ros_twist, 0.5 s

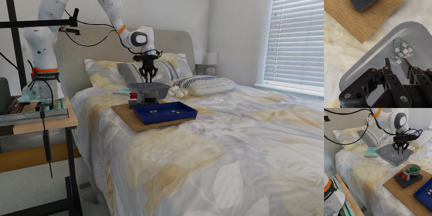R 598 57 155, 2 0 -100, -76 65 -2, 29. Camera 164 -1309 344, 35 90 -25, 93 -36 0

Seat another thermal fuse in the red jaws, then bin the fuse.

twist: {linear: {x: 0.001, y: -0.146, z: 0.001}, angular: {x: 0.01, y: -0.02, z: -0.30}}
gripper: {position: 0.028}
